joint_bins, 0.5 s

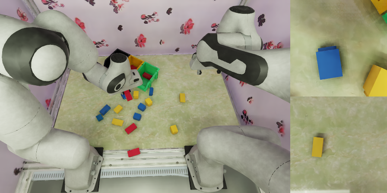R joints 0 -38 1 -158 -1 119 44, 327 -305 316, -2 -3 -100, 4 -100 3, 78. L joints -14 9 -14 -154 8 164 -12, 363 101 97, 2 -1 -100, 38 -93 2, 31. Camera -115 1 851, 51 -1 -86, -2 -100 0

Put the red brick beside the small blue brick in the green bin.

128 128 128 128 128 128 128 255 119 146 135 167 126 117 88 38
